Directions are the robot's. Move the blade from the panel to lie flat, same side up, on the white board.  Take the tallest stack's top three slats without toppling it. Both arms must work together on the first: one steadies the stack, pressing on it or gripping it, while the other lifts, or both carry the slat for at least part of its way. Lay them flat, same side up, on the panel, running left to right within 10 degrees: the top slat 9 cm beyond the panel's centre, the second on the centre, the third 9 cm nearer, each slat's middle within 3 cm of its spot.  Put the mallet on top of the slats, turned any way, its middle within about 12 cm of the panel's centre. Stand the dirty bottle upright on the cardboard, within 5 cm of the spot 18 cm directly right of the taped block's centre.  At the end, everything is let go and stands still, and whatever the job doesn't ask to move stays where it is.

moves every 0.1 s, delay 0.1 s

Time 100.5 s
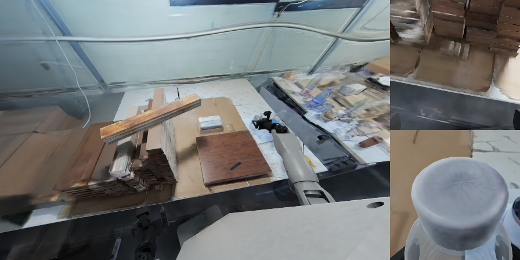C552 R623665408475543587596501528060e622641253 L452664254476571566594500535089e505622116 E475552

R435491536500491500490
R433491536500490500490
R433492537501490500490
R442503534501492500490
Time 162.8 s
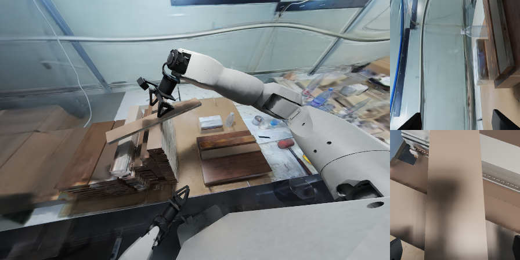C552 R455586342446577466447500585088e584576336 L491658279561500579500600500056e407618148 E475552

R500515498
R500511499
R500509498
R500509498
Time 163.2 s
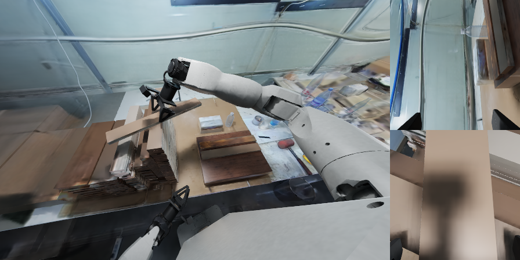C552 R455592342446577466447501585088e585577335 L491658279561500579500600500056e407618148 E475552

R500505498
R500502498e502496501
R500501499e502495501
R501501498
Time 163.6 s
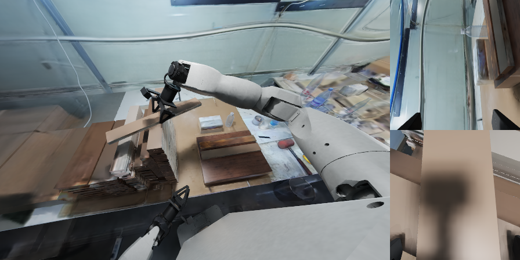C552 R455594342446577465447501585088e586578335 L491658279561500579500600500056e407618148 E475552

R499497499
R499497499
R499498498
hold
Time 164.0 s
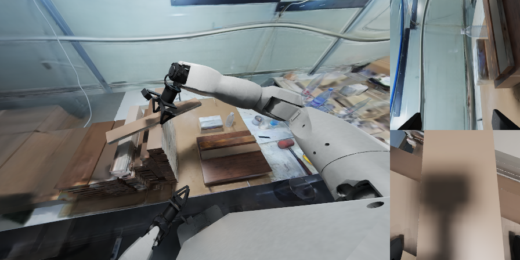C552 R455595342447577465447501585088e586578335 L491658279561500579500600500056e407618148 E475552

hold
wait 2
R500499500500499501460
R500499500500499500460
R500500500500500500460
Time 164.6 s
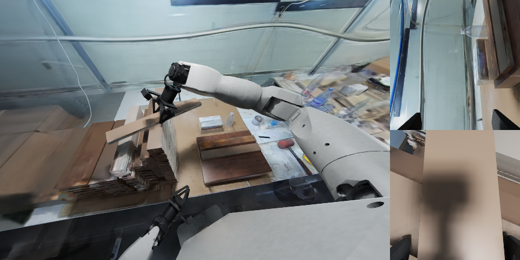C552 R455594342446577465446501584066e586578335 L491658279561500579500600500056e407618148 E475552

R500499501500500500460
R500499501500500500460
R500500500500500500460
R500499500500500500460
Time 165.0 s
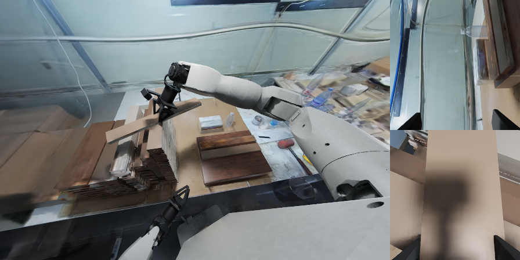C552 R455594341446577465446501584055e586578335 L491658279561500579500600500056e407618148 E475552

R500492500
R500485500
R500477500
R500467501
R499467501
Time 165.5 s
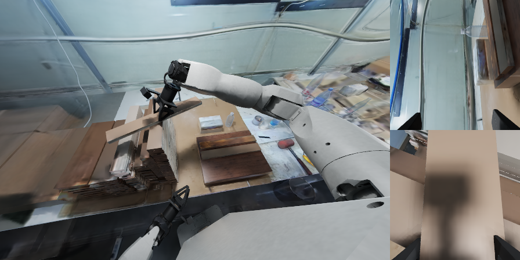C552 R455592342447577465447502585055e586576336 L491658279561500579500600500056e407618148 E475552

R498471501
R499483500e500485503
R499491498e501489502
R499492500
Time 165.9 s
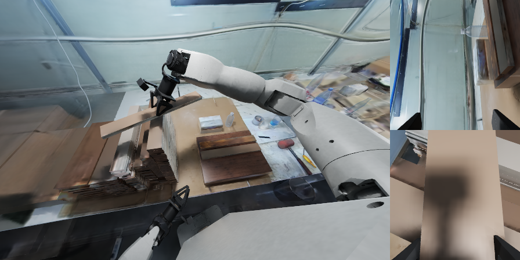C552 R455585341447577464446502584055e585572337 L491658279561500579500600500056e407618148 E475552

R500492502
R500492501
R500494501
R500496500
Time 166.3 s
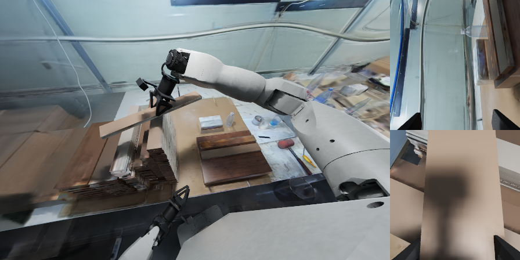C552 R455584341447577465446501584055e585571337 L491658279561500579500600500056e407618148 E475552

R500497500
R500498499
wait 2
R511499506
R523499512500502500490
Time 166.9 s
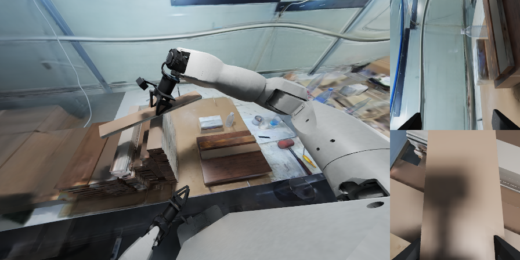C552 R455584342446577465446501584055e587570337 L491658279561500579500600500056e407618148 E475552

R545499525500504500490
R561499532500505500490
R570502537500505499490
R573503539500506499490
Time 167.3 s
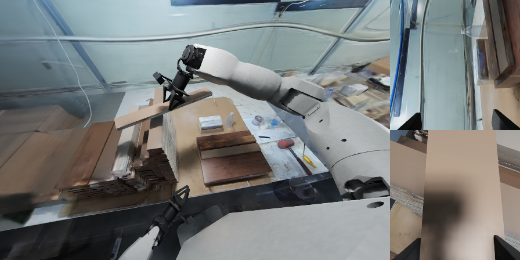C552 R471582350444576467449500586055e600569334 L491658279561500579500600500056e407618148 E475552

R572502537500505499490
R571501535500505499490
R571503534499505499490
R572505535499506500490
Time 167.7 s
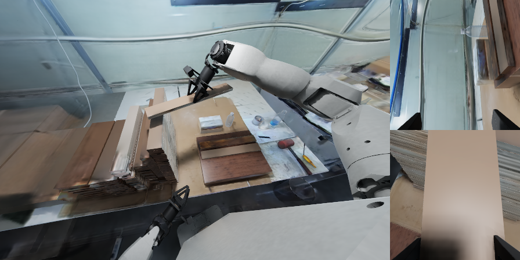C552 R498582364443577471454500589055e621566327 L491658279561500579500600500056e407618148 E475552

R574512528499507500490
R576519522499507499490
R575529509499507499490
R572536499499506499490e549499458
